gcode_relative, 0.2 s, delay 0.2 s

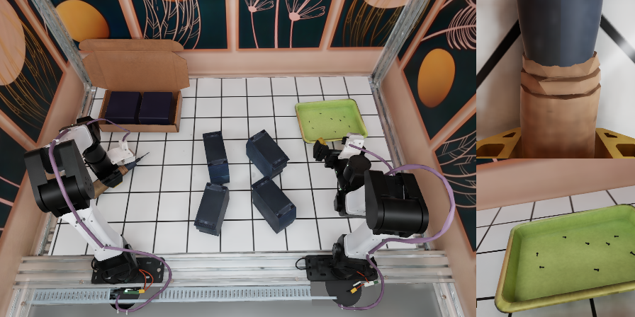R 366 -326 101, 98 2 -19, -1 -99 -15, 93. L 291 404 14, -6 -1 -100, -74 -67 5, 36. Camera -166 -7 939, 49 -1 -87, -2 -100 0

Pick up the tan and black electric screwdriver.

T2 G91 G1 X-1.0 Y0.1 Z-1.3 A0.2 B0.2 C0.2 S72.0
